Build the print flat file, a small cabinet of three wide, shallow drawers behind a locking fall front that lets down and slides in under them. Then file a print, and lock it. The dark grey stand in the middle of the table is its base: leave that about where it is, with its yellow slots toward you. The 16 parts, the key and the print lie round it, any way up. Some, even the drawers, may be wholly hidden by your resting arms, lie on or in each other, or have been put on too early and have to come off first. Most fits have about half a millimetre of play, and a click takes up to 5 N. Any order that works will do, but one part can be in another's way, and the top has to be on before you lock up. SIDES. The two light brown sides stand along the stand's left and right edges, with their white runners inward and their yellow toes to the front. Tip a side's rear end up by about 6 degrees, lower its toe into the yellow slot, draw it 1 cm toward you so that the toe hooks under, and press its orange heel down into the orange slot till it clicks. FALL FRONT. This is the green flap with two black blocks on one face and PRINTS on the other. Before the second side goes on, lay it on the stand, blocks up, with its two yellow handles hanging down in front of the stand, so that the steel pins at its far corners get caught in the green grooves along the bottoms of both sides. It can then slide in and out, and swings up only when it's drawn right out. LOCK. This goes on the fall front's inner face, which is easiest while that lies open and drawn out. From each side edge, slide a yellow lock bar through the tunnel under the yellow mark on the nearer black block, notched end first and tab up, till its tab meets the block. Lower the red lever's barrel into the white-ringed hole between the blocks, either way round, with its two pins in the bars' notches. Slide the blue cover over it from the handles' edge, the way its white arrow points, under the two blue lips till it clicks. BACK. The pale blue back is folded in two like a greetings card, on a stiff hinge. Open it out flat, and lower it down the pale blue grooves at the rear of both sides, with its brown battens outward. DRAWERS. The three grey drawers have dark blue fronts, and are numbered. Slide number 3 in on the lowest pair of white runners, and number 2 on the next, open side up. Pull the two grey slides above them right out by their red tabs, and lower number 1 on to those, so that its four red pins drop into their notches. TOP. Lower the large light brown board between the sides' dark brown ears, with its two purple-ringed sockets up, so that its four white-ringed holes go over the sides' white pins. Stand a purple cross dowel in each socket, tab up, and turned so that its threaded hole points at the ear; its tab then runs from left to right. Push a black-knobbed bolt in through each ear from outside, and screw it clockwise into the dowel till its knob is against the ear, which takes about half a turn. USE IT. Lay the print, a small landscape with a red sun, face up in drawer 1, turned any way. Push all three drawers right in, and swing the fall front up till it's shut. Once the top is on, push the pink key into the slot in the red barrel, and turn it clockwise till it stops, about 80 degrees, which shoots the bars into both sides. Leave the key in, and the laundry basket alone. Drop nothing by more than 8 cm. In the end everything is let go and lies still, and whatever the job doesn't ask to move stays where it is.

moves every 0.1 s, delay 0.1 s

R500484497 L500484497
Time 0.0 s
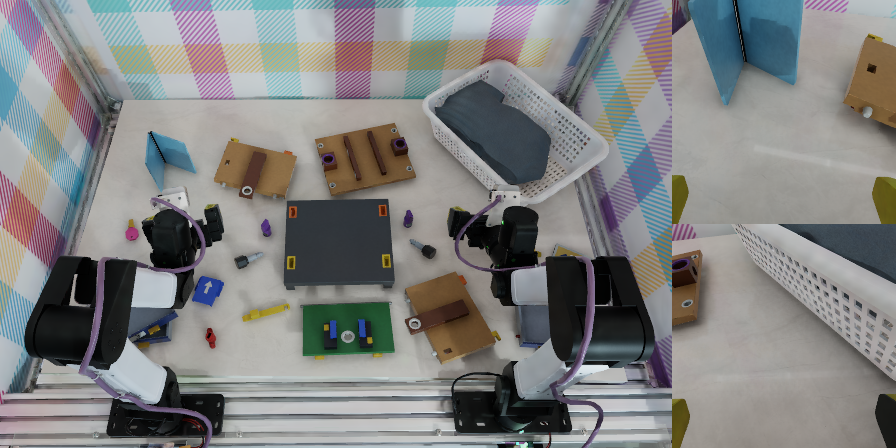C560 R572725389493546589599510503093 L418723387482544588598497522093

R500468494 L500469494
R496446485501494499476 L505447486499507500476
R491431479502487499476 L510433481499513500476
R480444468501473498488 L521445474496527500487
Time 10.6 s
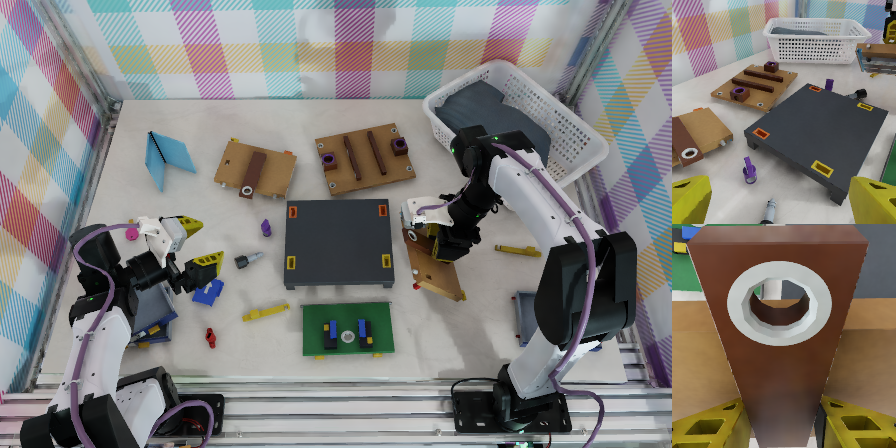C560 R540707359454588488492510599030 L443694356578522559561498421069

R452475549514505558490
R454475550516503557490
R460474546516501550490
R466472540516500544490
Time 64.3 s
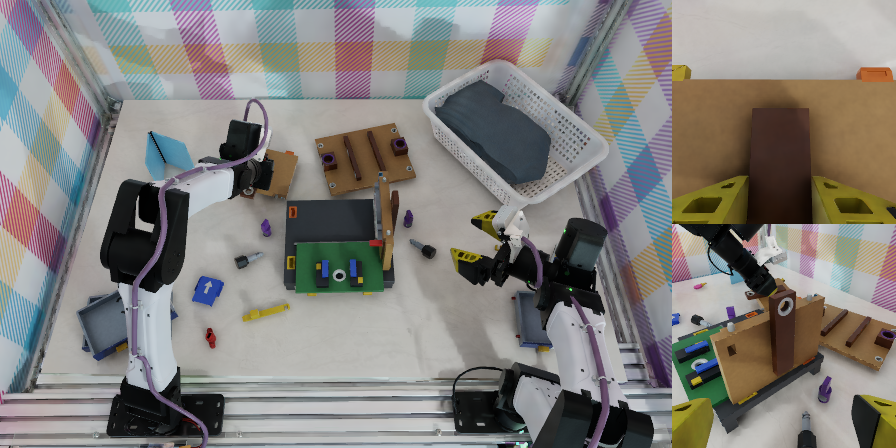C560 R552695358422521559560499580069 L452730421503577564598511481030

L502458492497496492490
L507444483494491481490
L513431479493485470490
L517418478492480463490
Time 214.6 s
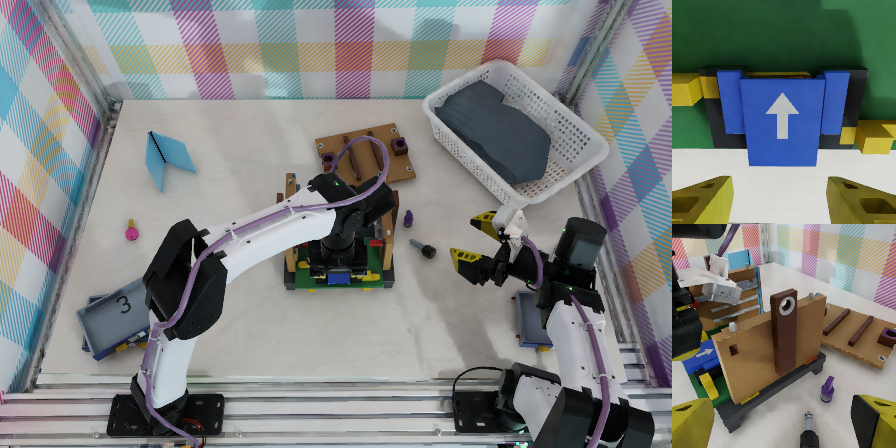C560 R552696358421521558559500580068 L498718350501600499600499503047

hold
hold
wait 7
L499485500500500500483
L498468500500500499483
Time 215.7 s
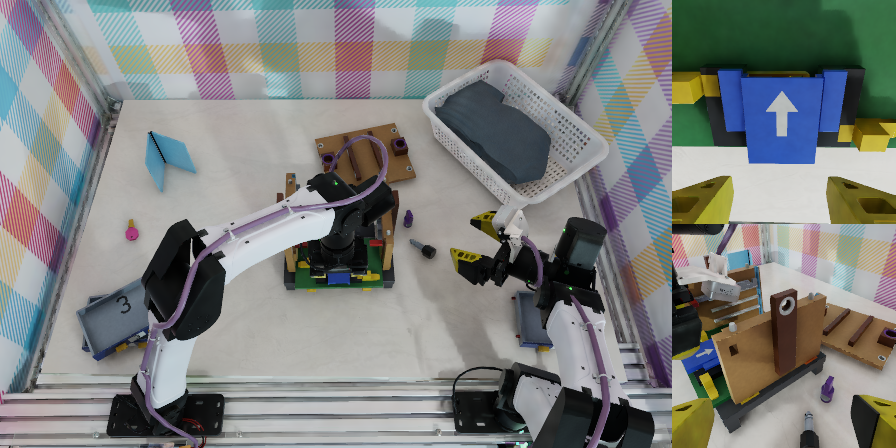C560 R552696358421521558559500580068 L498718350501600499600499504039

L496444500502500498491
L491430498502500497500
L477427502507500493500
L464429507511500489500
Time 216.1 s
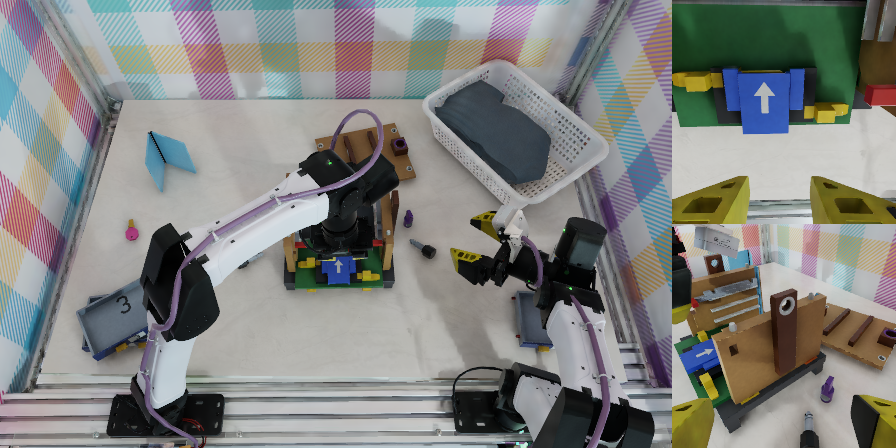C560 R552696358421521558559500580068 L501698353510599506599490504030

L444450518508499493500
L435470529505499498500
L432496536507500499500
L434511538510502498500
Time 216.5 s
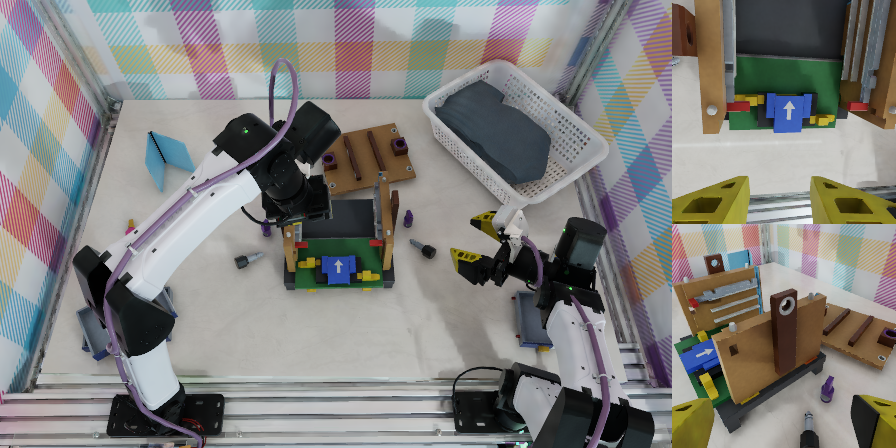C560 R552696358421521558559500580068 L480681362517597518598481510030

L437510539517503495500
L445498549527504491500
L448494556532504492500
L449494560534504495500
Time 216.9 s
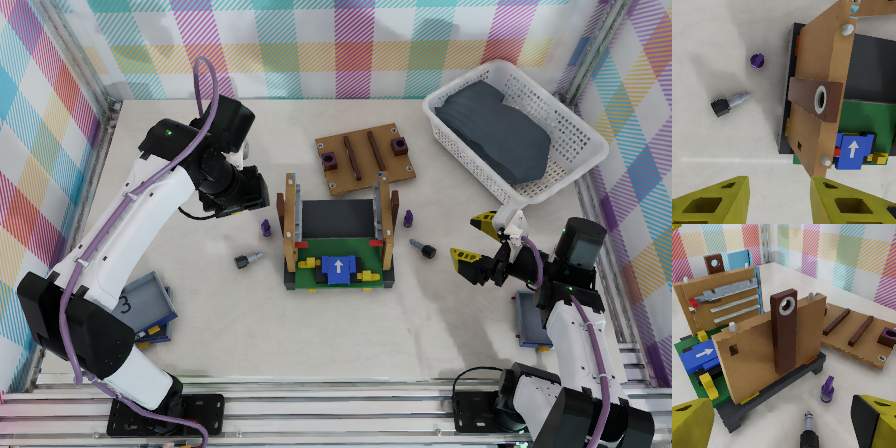C560 R552696358421521558559500580068 L455685370519593531596476514030

L448494563535504499500
L447493564536503502500
L445490564537502506500
L443486564538501509500
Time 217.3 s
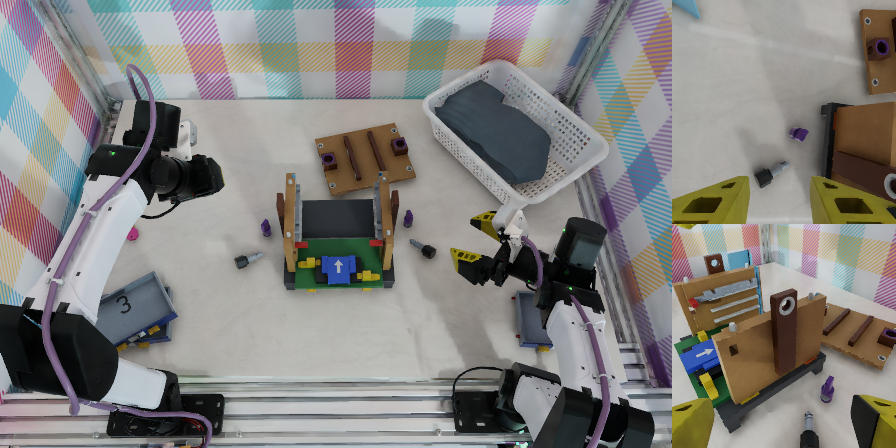C560 R552696358421521558559500580068 L434687383516582554596473512030

L441483564539500512500
L439480564539499515500
L438482563538498519500
L436487564536496522500
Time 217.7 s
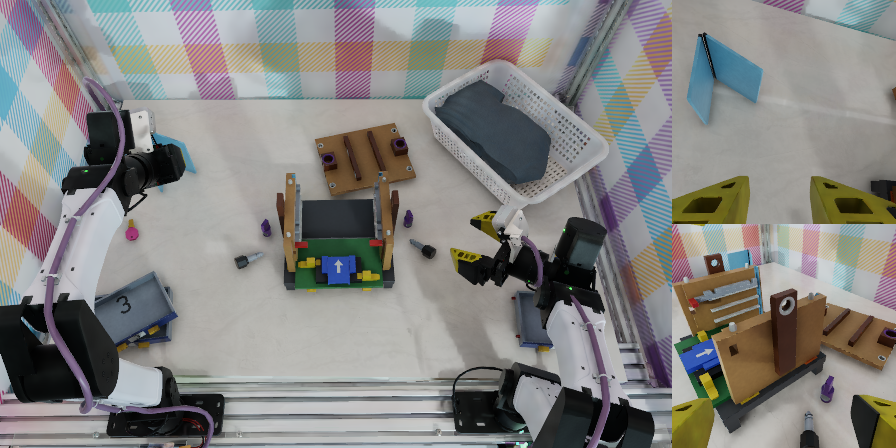C560 R552696358421521558559500580068 L414686397504565576597480512030

L446514557530496521500
L454536548525496519500
L469546534520497515500
L478543526518497513500
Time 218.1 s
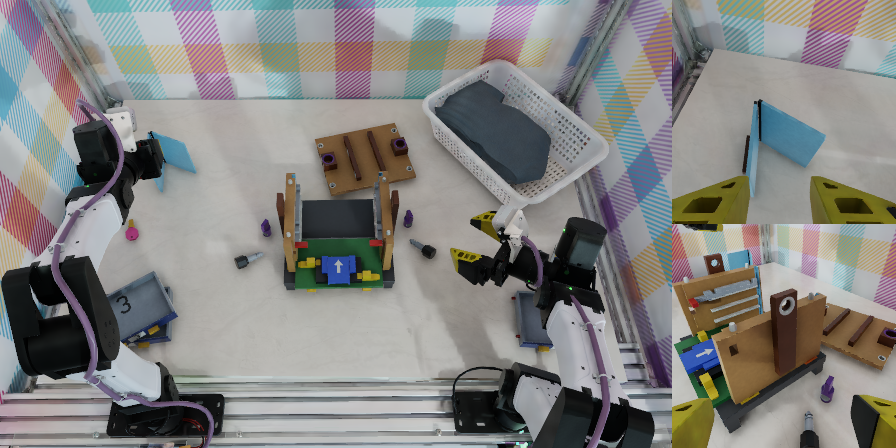C560 R552696358421521558559500580068 L401700408494552585599491512030

L484526521517498511500
L486515518516498510500
L487501514514498508500
L489495510512497507500
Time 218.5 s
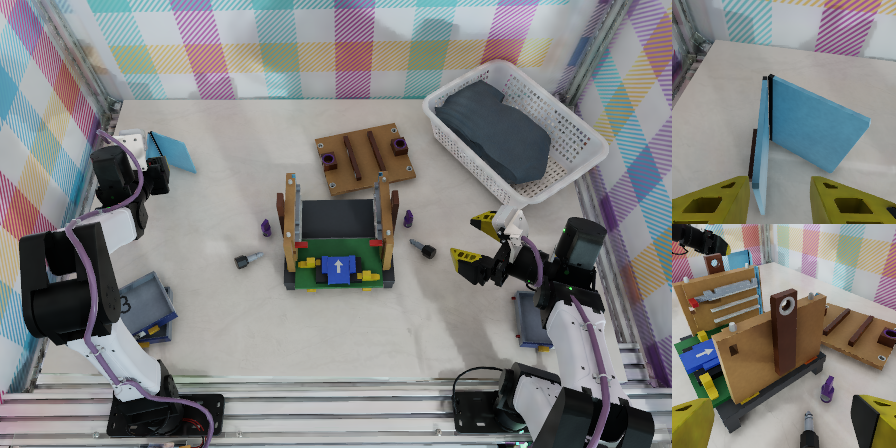C560 R552696358421521558559500580068 L400711411492546588599494512030

L490494507510497506500
L490497505507497505500
L491502503505498505500
L492503502504498504500
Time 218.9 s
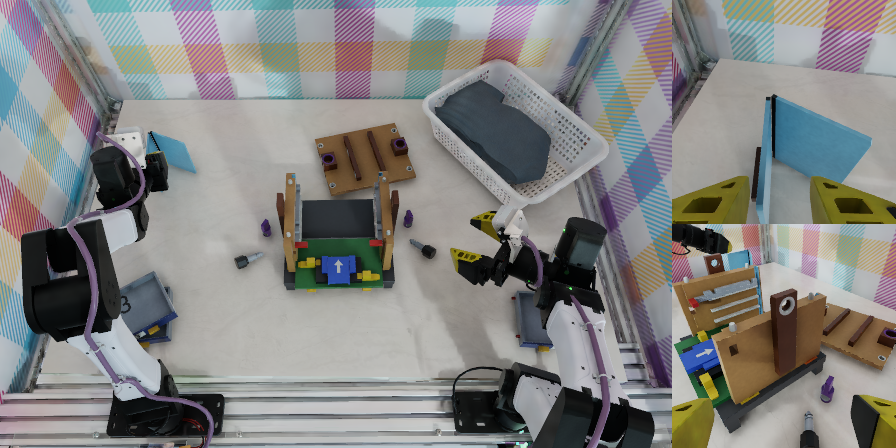C560 R552696358421521558559500580068 L399709413491541591599495512030

L493503502504498504500
L495498503504498503500
L496492504505499502500
L498491504504500502500
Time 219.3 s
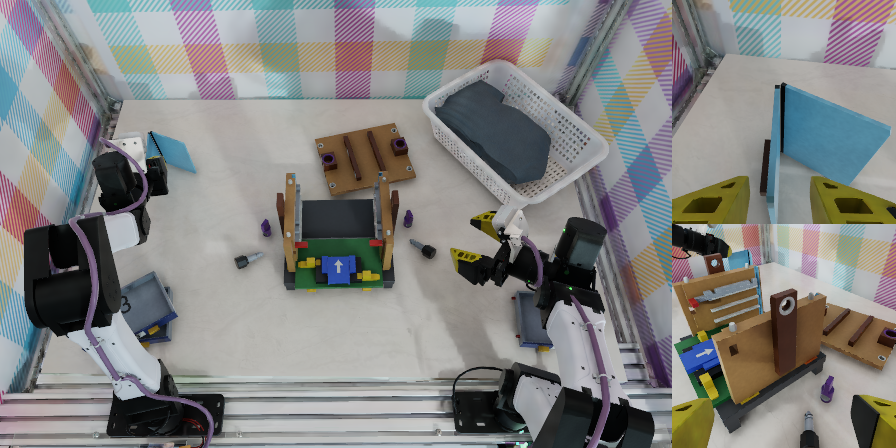C560 R552696358421521558559500580068 L397711413488540591599498514030

L499494502
L500498501
hold
hold
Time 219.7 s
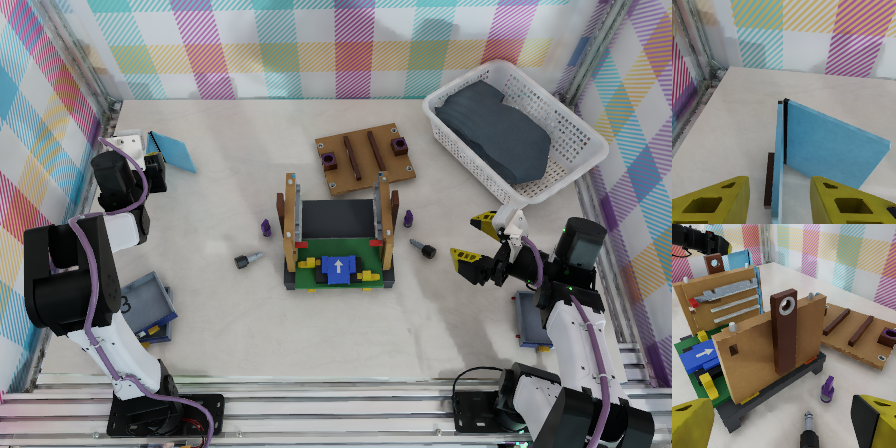C560 R552696358421521558559500580068 L397709413488538592599499514030

hold
L499504508
L497508515499501499500
L496508520500502500500
L496502521
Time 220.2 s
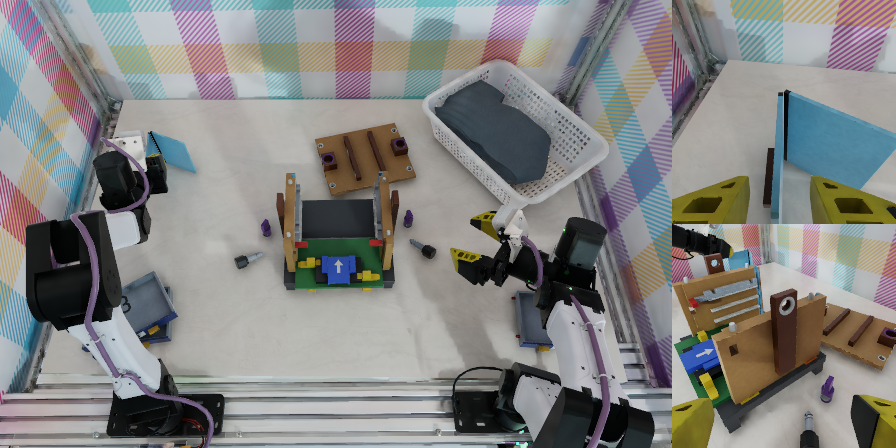C560 R552696358421521558559500580068 L396714415488541591599499514030

L499494517503502500500
L500491516503502500500
L501491516503502500500
L501493516503503500500
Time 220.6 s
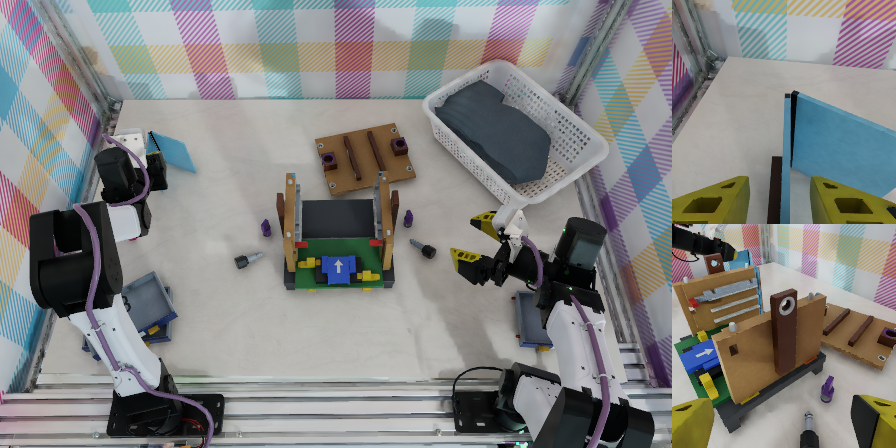C560 R552696358421521558559500580068 L395715419487540591599499514030

L502496515502503500500
L502496514502503500500
L502495514503503500500
L503493512503503500500
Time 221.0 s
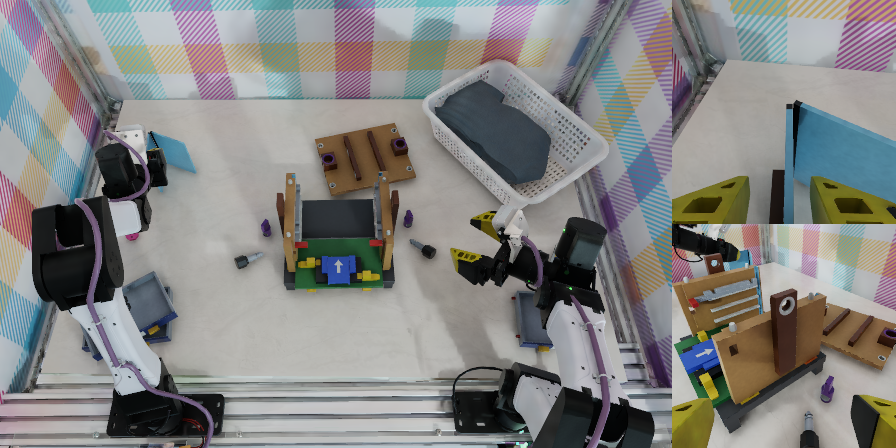C560 R552696358421521558559500580068 L394716421487540591599500514030

L503493509502503500500
L504491508502503500500
L504491507503502499500
L504492507502502499500
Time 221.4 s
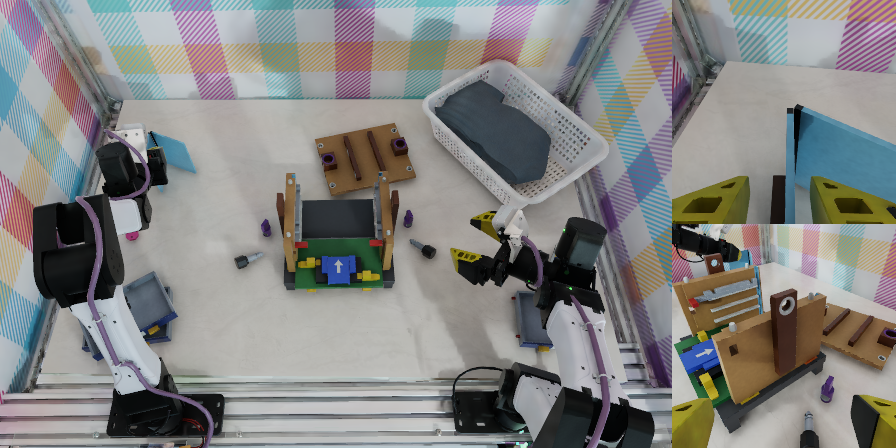C560 R552696358421521558559500580068 L394716422487540591599500514030

L504492507502502499500
L504493506502502499500
L505497503
L505501501
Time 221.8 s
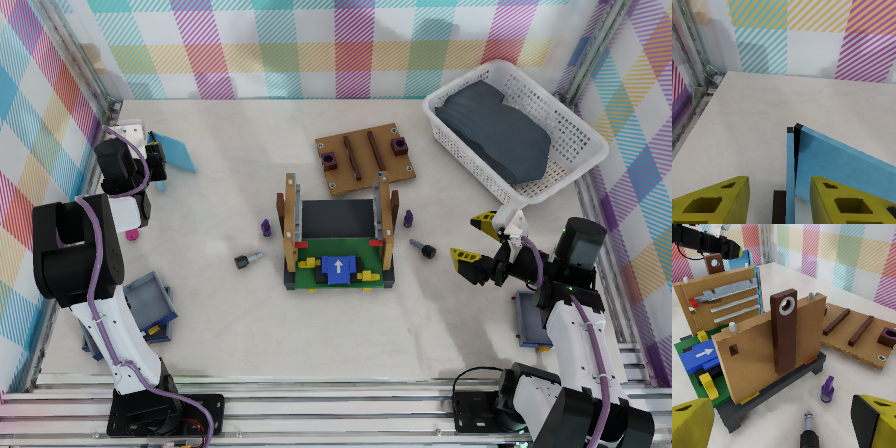C560 R552696358421521558559500580068 L394714424488538592599500513030

L503502500
L502502500
hold
hold
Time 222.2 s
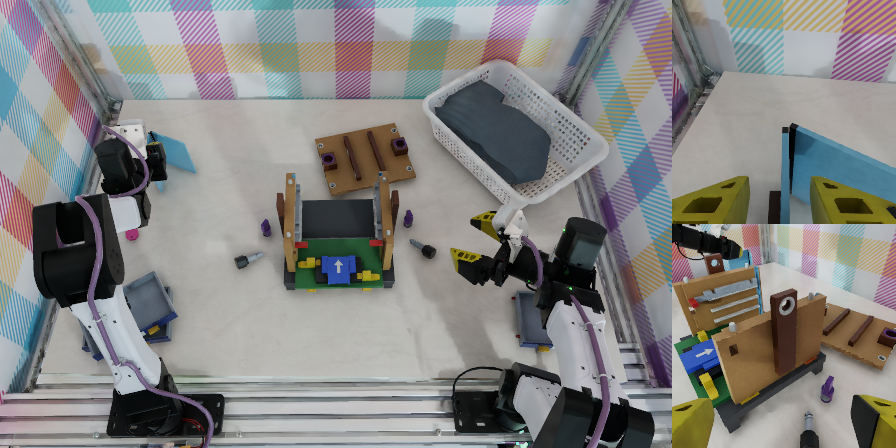C560 R552696358421521558559500580068 L394714424489538592599499512030

hold
hold
L500500500500500500470
L500500500500500500470
L500500500500500500489
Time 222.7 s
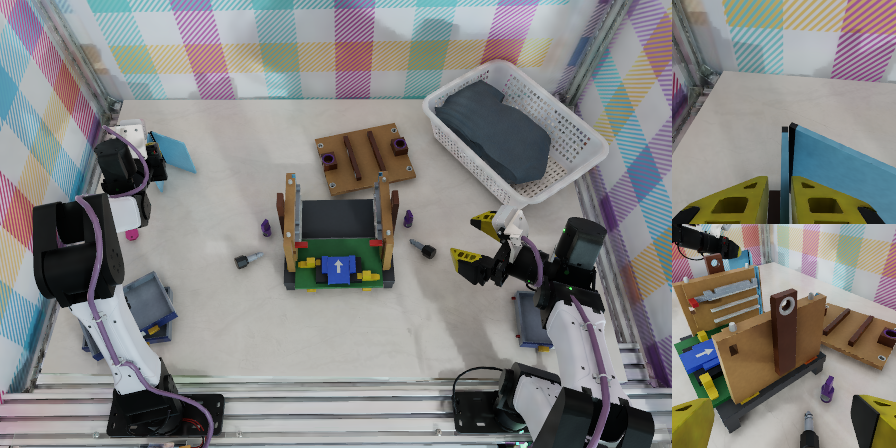C560 R552696358421521558559500580068 L394714424489538592599499512003

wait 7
L499492499
L499483499
L503471498
L508460496500502500497
